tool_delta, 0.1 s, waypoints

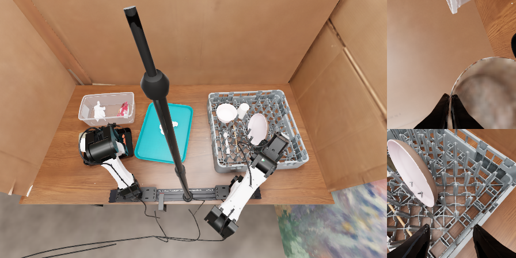R 366 779 327, 47 70 54, 75 0 -66, 39. L -546 872 447, -94 7 32, -7 92 -39, 5. Camera 1018, 1 88 48, 100 -1 0

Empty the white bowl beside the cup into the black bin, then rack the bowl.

R500500500500499499501 L498485498499499500495
